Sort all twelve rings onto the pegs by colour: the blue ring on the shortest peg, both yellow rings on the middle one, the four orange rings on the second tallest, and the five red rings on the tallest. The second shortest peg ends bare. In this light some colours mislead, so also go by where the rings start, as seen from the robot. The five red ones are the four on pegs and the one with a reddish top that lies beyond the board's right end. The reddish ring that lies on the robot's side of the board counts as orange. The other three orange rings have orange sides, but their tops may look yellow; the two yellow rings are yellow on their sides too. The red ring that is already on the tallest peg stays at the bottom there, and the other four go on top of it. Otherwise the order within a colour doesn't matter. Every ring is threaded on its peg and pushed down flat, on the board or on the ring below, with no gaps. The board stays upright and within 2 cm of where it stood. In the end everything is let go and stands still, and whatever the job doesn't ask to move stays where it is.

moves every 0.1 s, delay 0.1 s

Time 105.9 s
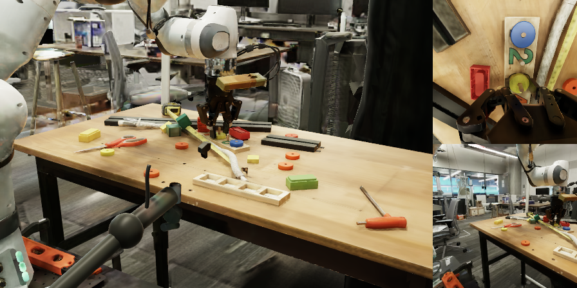C518 R503606597500600500417500444036e438498505

R499502498499499500515
R499502498499499500515
R499500499500500500508
R499498500
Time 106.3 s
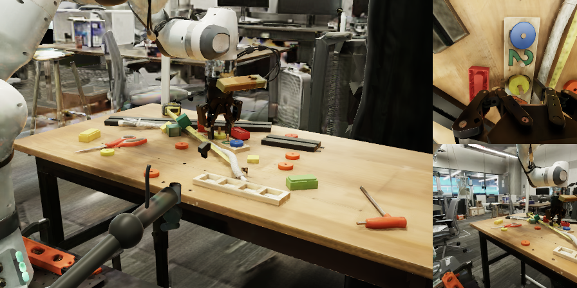C518 R503607597500600500418500443051e438498505

R499497500
R499497500
R499497500
R499497500
R499497500
R499498500
R498490498
R497482497
R496465497
R494451495
R481447490499500501505
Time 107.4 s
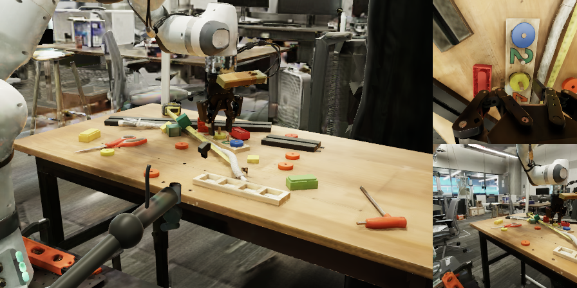C518 R503601597502600501418502443051e436495504

R468449486499500502505
R455466482
R445482477499501503500
R440493474498502503500
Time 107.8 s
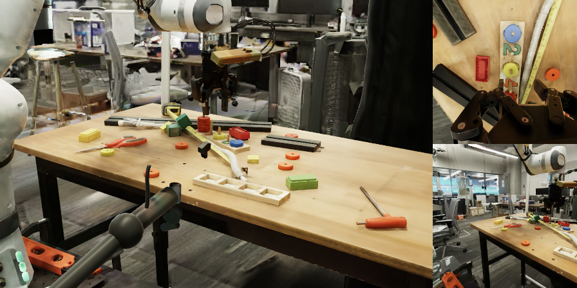C518 R498589596502600501418502442056e432489500

R440498473499502502500
R442499474
R443499474
R457499478
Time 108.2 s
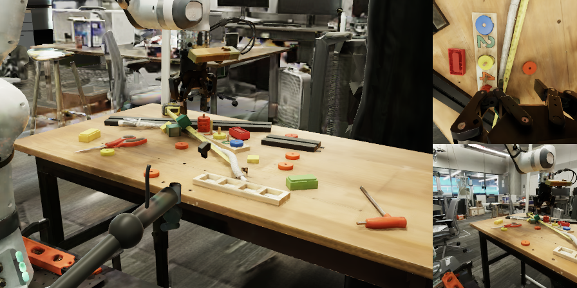C518 R483588591501600499419500442056e425483494

R457498478502503501500
R455498479502503501500
R449499478502503501500
R458498482
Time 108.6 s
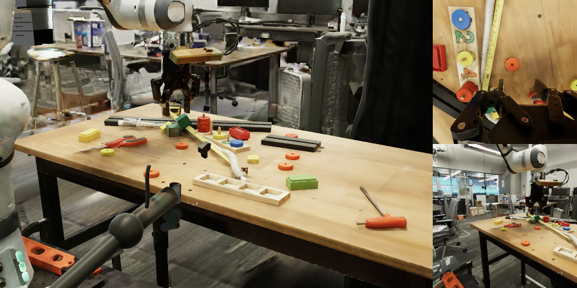C518 R472588586501600499418500442056e419478489

R457498481
R456498479
R451499478
R461498482
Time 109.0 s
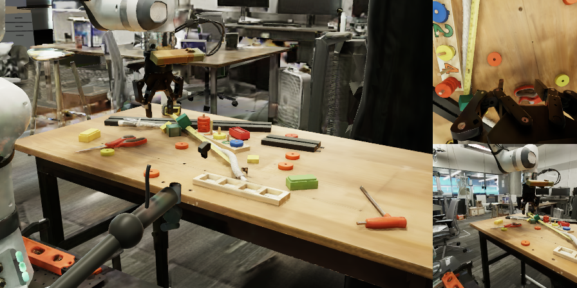C518 R461588582501600499418500442056e413474484

R459498481
R457498480
R452499478
R461499482
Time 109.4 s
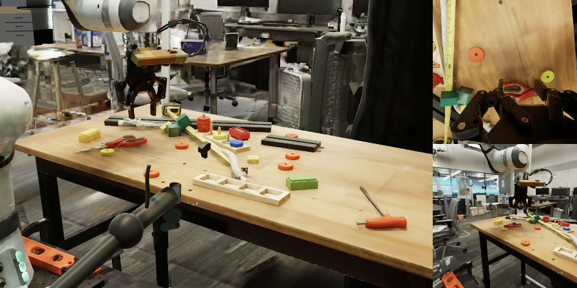C518 R450588578501600499418500442056e408472479

R460501481
R461503481
R460505480
R468504483
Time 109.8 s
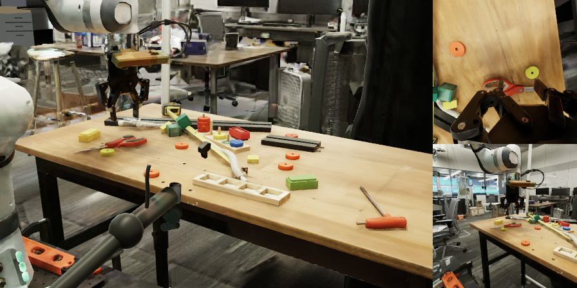C518 R440589574501600499418500442056e403470474

R475509486
R482512489501503500500
R485515490501503501500
R487515492
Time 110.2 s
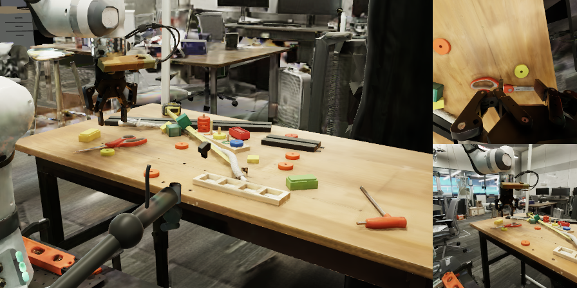C518 R433591571501600499418500442056e401470471

R488514494
R490510496
R491510497
R492511498
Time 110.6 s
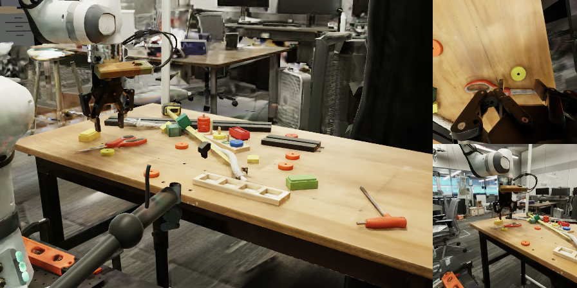C518 R432594570501600499418500443056e401470471

R493512499
R493514499
R494512500
R494509500
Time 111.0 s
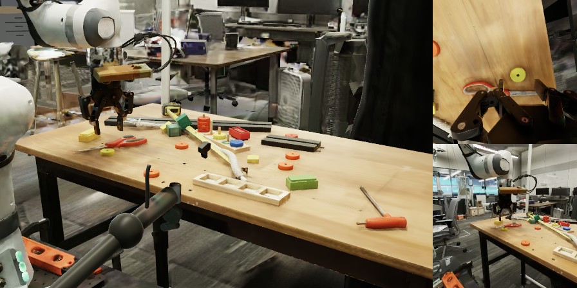C518 R431596569501600500418501443056e401470472

R494506500
R494505500
R494504500
R494504500
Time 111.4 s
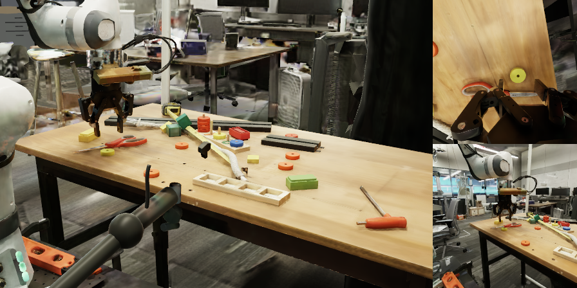C518 R431597570501600500418500443056e401470472

R495504500
R497503500
R499502499
hold
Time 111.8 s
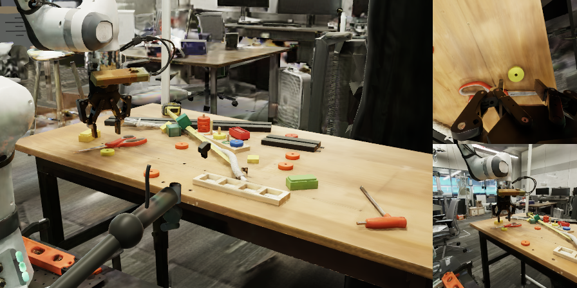C518 R429598570500600500417500444056e401470473

hold
hold
R502499500
hold
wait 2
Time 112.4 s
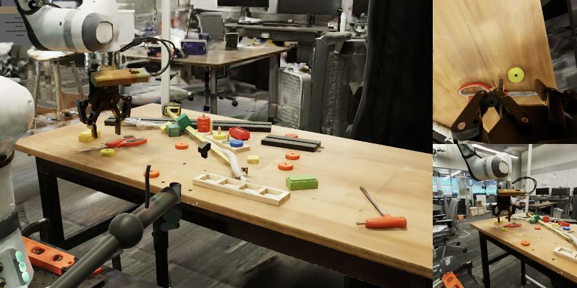C518 R430599569500600500417500445056e401470473

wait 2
R500505500
R500510500
R500516500
R500520499
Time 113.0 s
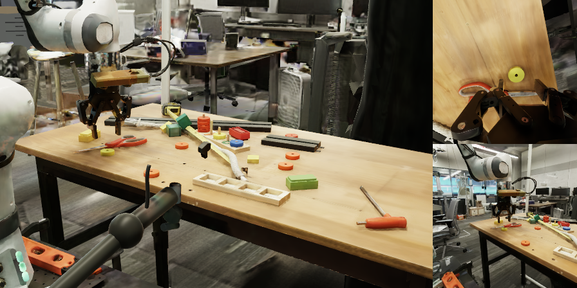C518 R429599570500600500417500445056e402470473

R500518499
R500516499
R501514499
R501511499
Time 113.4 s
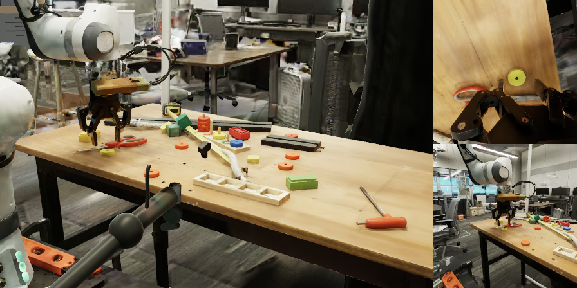C518 R429604570499600501417499445056e403471476

R502511499
R502511499
R502510499
R502510498
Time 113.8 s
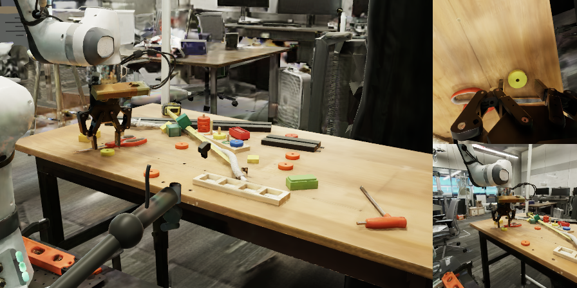C518 R429606570498600501417499445056e404471477

R503509498
R503507498
R503505498
R503504498
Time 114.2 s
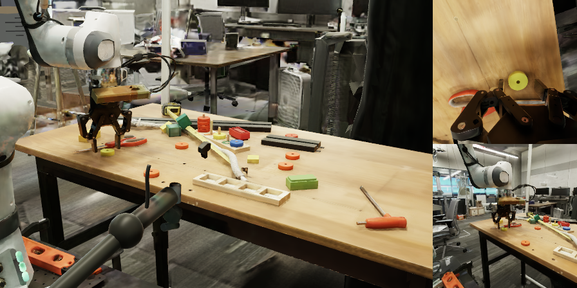C518 R429608570498600501417499445056e405471479

R503503498
R502503499
R501502499
hold
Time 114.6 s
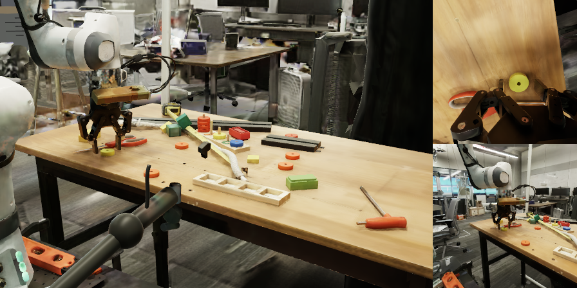C518 R429609569500600500417500444056e405472479

hold
hold
hold
R500500500500500500460
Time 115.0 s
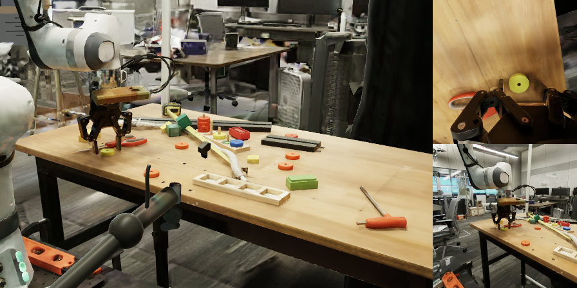C518 R429609569500600500417500444056e405472479

R500500500500500500460
R500500500500500500460
R500500500500500500469
R500500500500500500477
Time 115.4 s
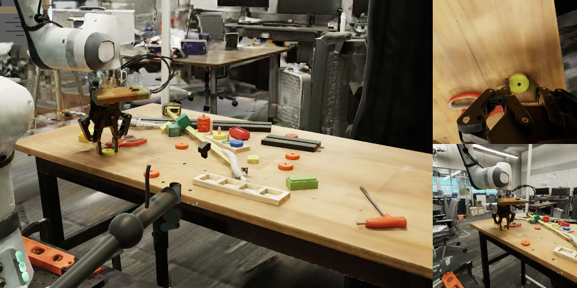C518 R429609569500600500417500444036e405472479

R500500500500500500477
R500500500500500500477
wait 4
R500491499
R500481498
R502462499
R504444499
R514437502
